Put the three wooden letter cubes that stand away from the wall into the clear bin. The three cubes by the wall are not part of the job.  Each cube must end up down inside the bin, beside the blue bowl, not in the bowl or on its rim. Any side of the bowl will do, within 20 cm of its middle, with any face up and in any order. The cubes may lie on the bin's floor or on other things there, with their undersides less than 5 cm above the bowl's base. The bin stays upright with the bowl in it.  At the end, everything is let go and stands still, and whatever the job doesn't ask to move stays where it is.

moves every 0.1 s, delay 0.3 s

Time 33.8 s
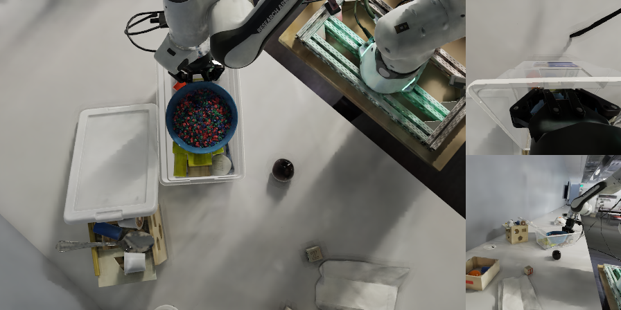C582 R479795334503596473600499508031e573669381

R498501501500501500516
R499501501500500500516
R499500501500500500509
hold
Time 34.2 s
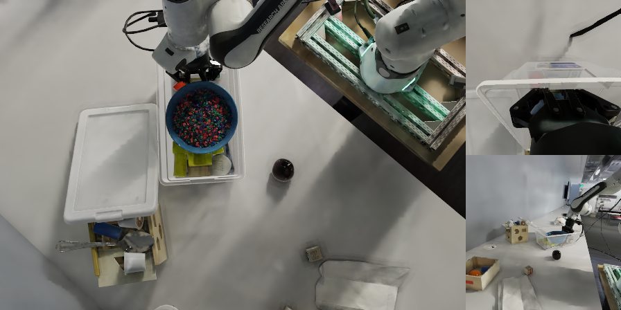C582 R478795335502597474600500506037e572669382

R499498500
R499498500
R499498500
R500498500
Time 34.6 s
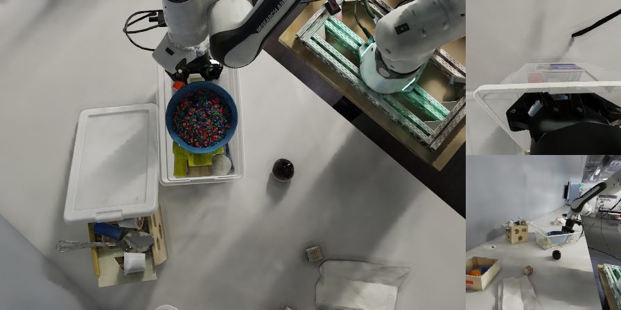C582 R477795335502596474600500506046e572669382

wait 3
R501490502
R501482505
R501463511
R503448517
R508438514
R514436509
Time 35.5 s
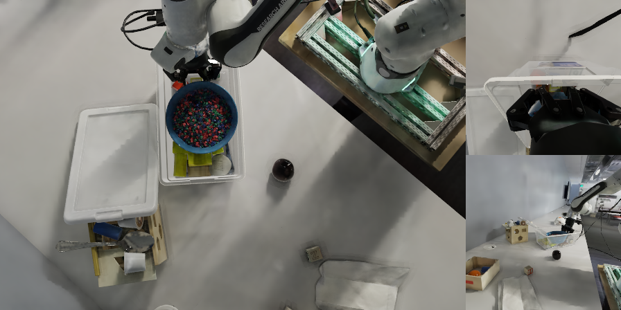C582 R476791335501596473600501506046e575668382

R527448488503497499512
R539459469503496498512
R550476449503496498510
R557488437504496498500
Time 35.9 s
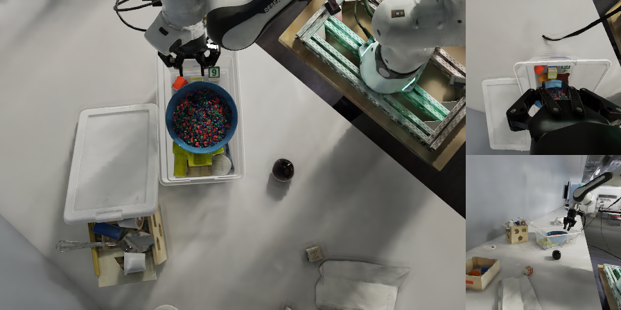C582 R477771336499597474600502506048e585664380

R561499431504495499500
R562504430504495499500
R561509431505494499500
R559511432505494500500
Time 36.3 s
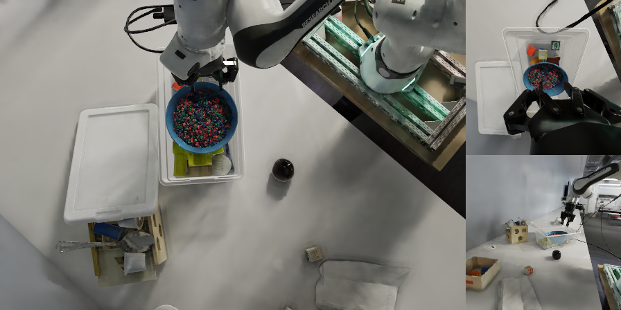C582 R490762318500598479599502510058e593662379

R556513431505494500500
R555515430506494500500
R553517431507494500500
R551519430508494500500
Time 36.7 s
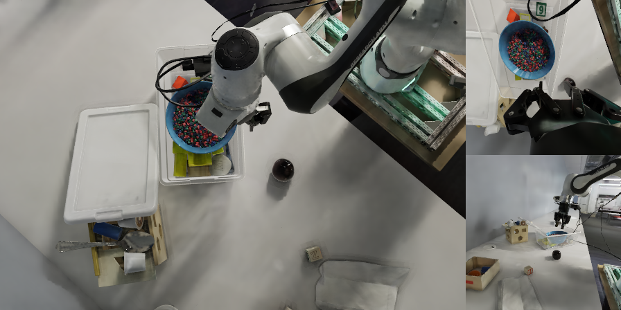C582 R507763294501599484599502517058e595660376

R550522429508494500500
R548523428508495500500
R546525427507496500500
R544527427507496500500
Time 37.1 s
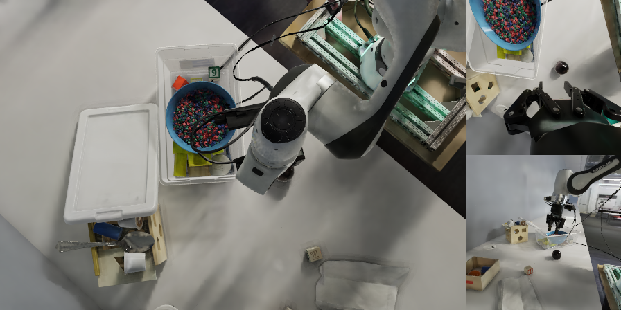C582 R524765272500599490597502525058e594659367

R543531428507497499500
R541535428507497499500
R534541438506498499500
R527546447505499500500
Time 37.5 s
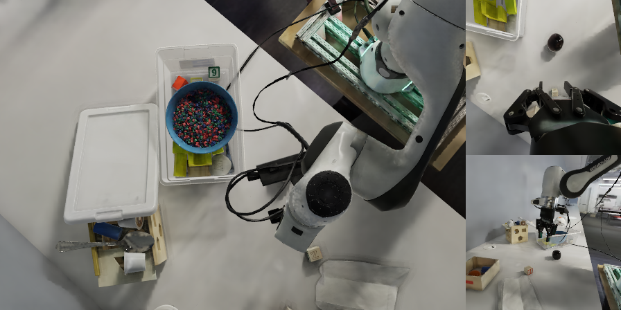C582 R540769250499600495595502531058e594659350

R515545466504500499500
R507540481503501499500
R500528492
R499517498
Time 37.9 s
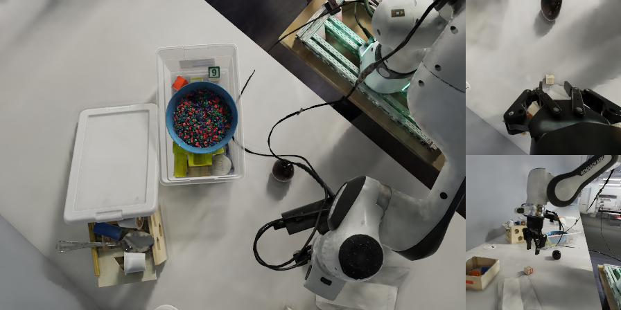C582 R551779232499600498594502534058e596661333

R500509501
R501506502
R501507503
R501507504
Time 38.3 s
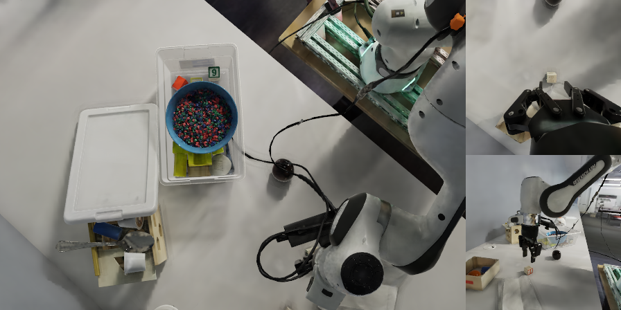C582 R551784230498600500594502534058e597663326

R501507504
R500507504
R500505503
R501503503
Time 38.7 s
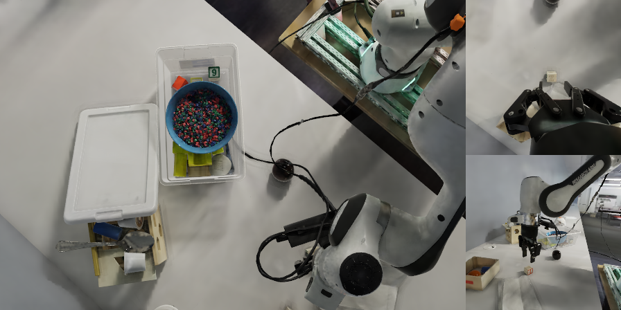C582 R551785229499600500595501532058e597663325

hold
hold
hold
hold
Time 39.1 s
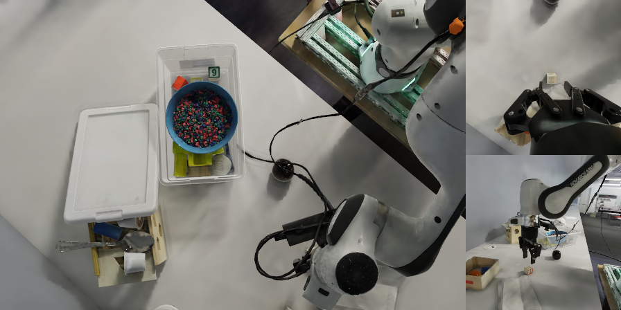C582 R551786230500600500595500532058e597664324

hold
hold
hold
R501498500
R501498500
R501498500
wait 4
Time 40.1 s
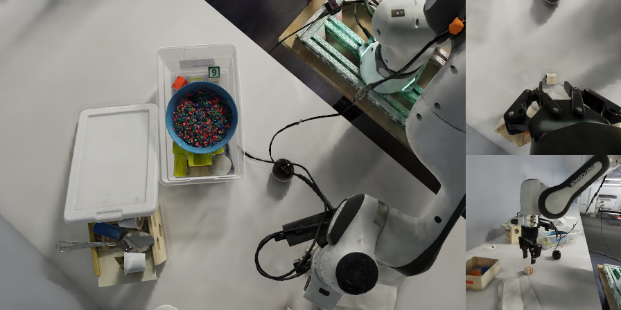C582 R551786230500600500594500533058e597664325

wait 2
R500508500
R500515500
R500523499
R498529497
R497531496
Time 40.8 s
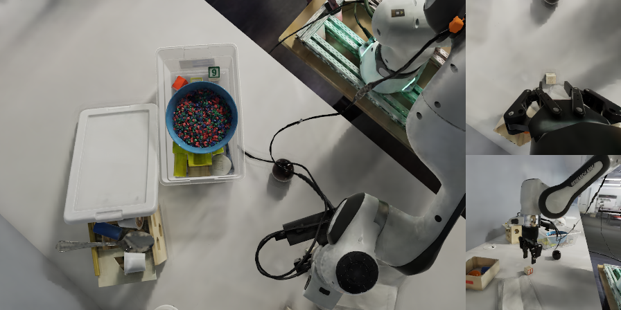C582 R552787231501600500594499533058e597664324

R496531495
R495527495
R495522494
R495516494
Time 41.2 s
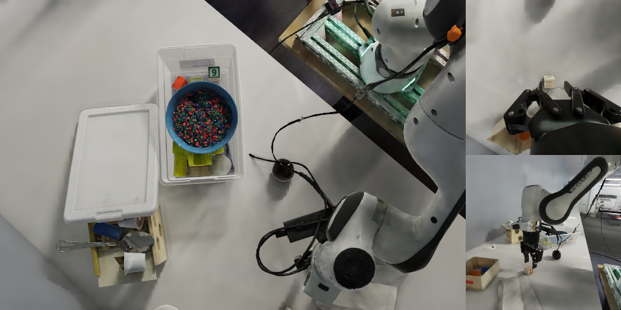C582 R553793232501600500595499532058e597665322

R495511495
R495507495
R495506495
R495505495
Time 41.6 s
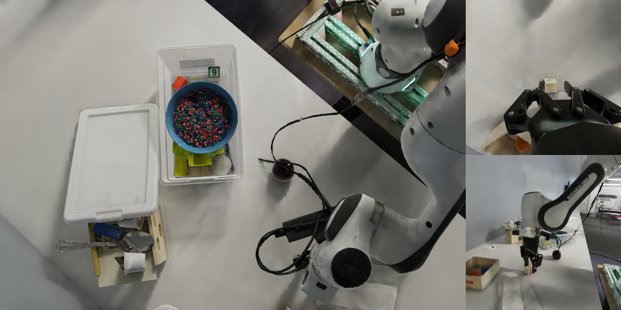C582 R553798231501600501595499532058e597666319

R496506495
R496506495500499501460
R497505496500499501460
R498502497500499501460
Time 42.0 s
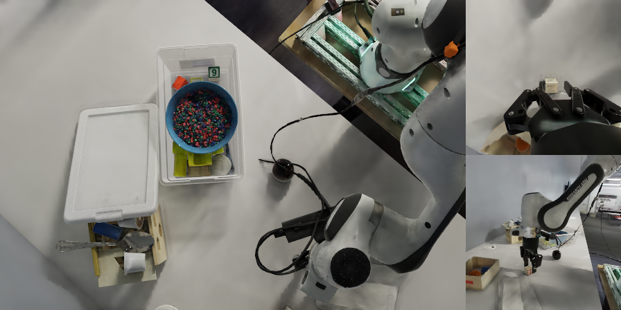C582 R552798231501600500595499533058e597667318

R498500497500499500460
R499498497500500500463
R499498498500500500469
R500499500500500500469
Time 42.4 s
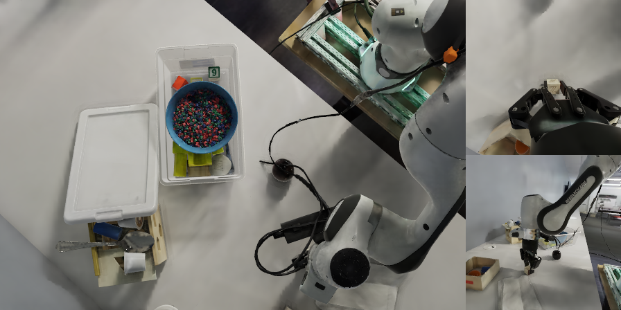C582 R552800231500600500594500534031e597667317

R501500501500500500469
hold
hold
hold
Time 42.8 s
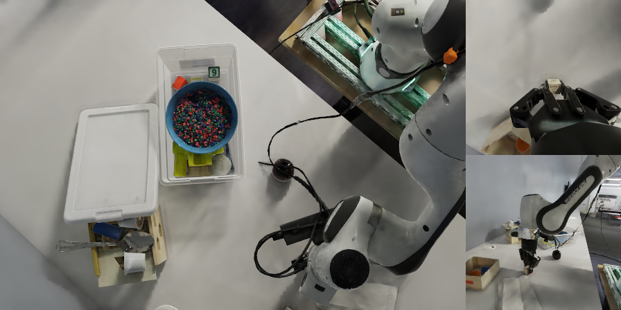C582 R552800230500600500594500534031e597667318

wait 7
R500490501
R500480501
R495466509
R490453518501501499490
R478447538
R469445554501504498490
R463451569501505497490
R463457577501505496490
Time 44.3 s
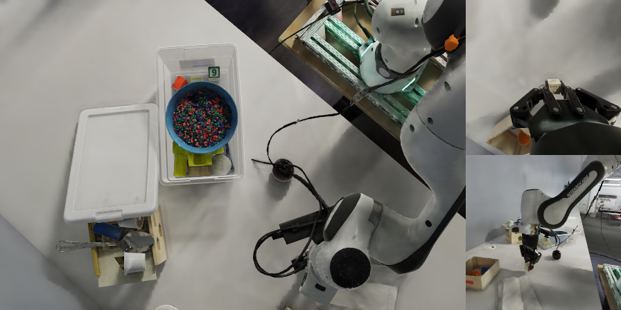C582 R549791232500600500594500534031e596664324

R464464580500504496490
R465468579500504495490
R466472578500505495490
R466474577500505495490
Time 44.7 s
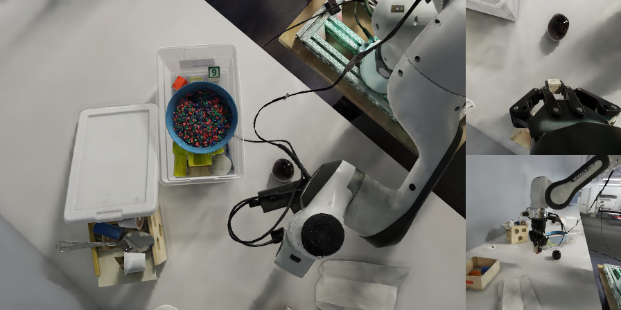C582 R535778252503600501596496528031e594660340

R465476576501505495490
R464477576501505495490
R463478575501505495490
R461478574501505495490
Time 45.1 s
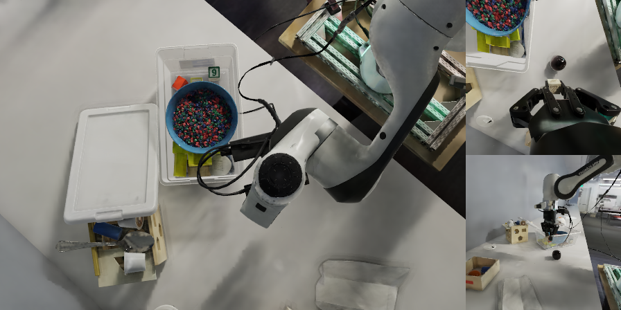C582 R522771275509600501597491522031e593658354

R458478574501505496490
R456479574502505496490
R455482574502505496490
R454485574503504496490
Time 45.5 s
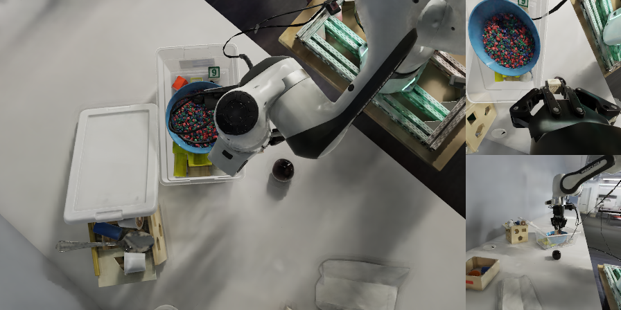C582 R511766298515599500598485515031e593658362

R453491574503504496490
R452496573504503496490
R456503563504503497490
R459507555504502497490
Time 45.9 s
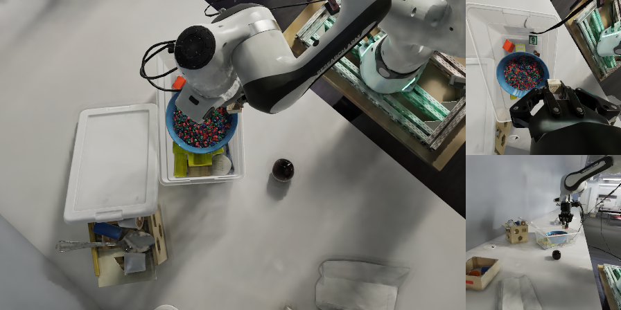C582 R498762321518598499598482510031e591659364

R468508539504501498490
R474507528505500498490
R482503516504499499490
R488499508504499499490
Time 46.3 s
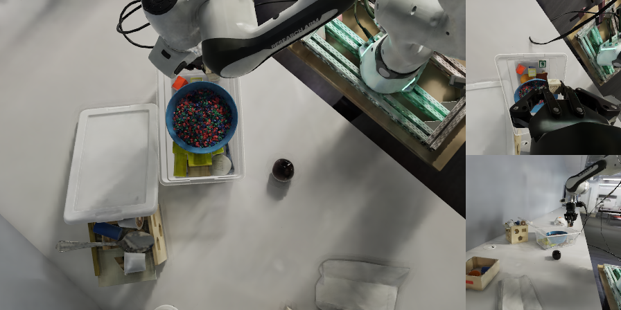C582 R487764339521598497598480506031e587660357

R492496504
R494495502
R495494502
R495494502
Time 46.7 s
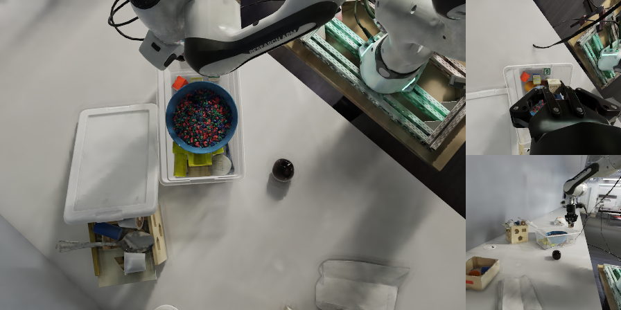C582 R484766342521598501597479507031e583660351

R496495502
R497497501
hold
hold
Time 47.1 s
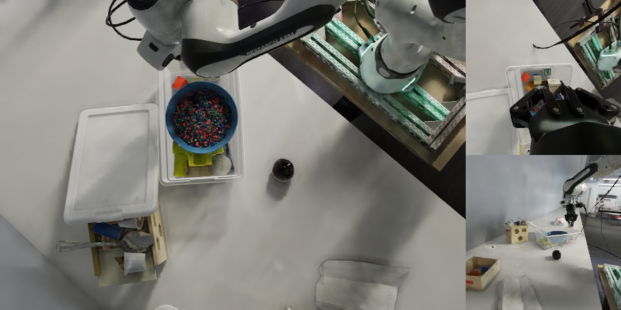C582 R483765343522598501597478507031e583661349

hold
hold
hold
hold
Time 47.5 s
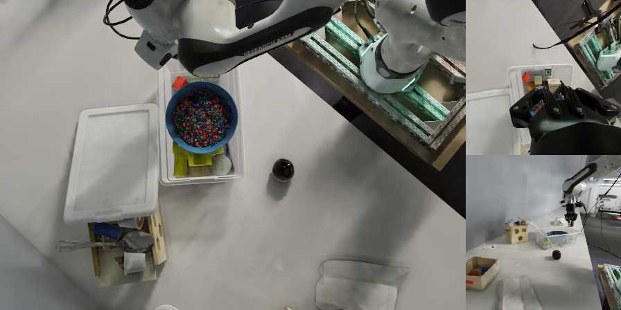C582 R483765343522598502597478506031e582661348

hold
R503508499
R505517499502500500490
R508531500503499501490
R509543501505499501490
R509547502504499502490
R509546502503500502490
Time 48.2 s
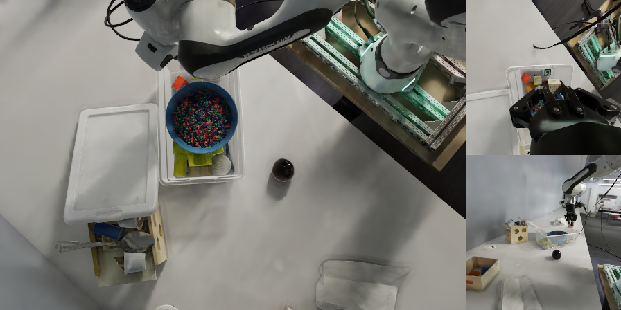C582 R484767343523597503597477507031e582661347

R507541502
R506536501
R504530501
R503526501
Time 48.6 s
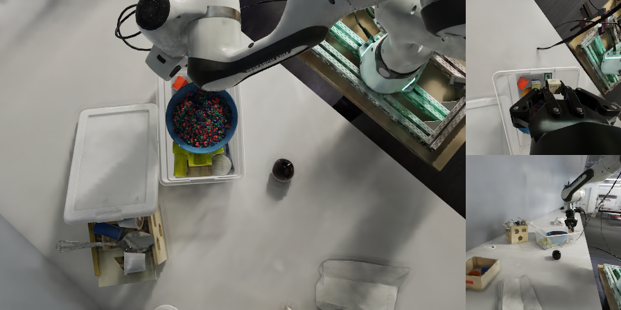C582 R487779343523597507597477506031e580662344

R502522501
R502520502
R501515501
R501512501
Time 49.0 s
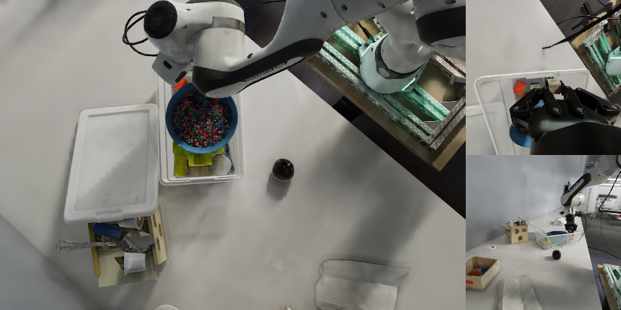C582 R488786343523597507597477506031e579663341

R500508500
R500507500
R500507500
R500507500
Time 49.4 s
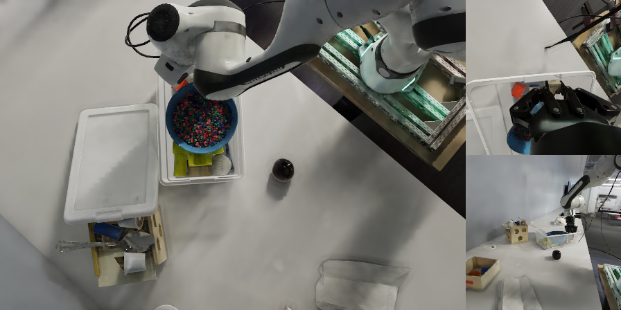C582 R489788344523597507597477506031e578664339

R501506500
R501503500
R501501499499500500515
R501500499499500500515
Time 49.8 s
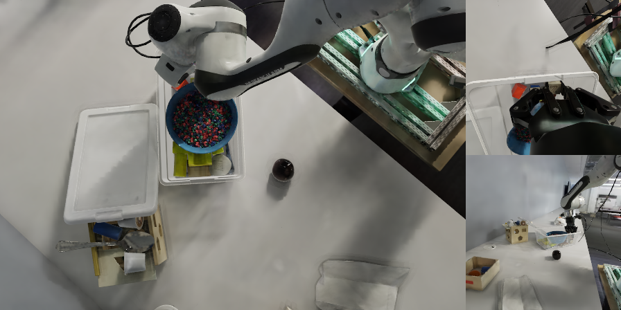C582 R488790344521597507597478506031e578664340

R502500499500500500515
R501500499500500500509
hold
hold
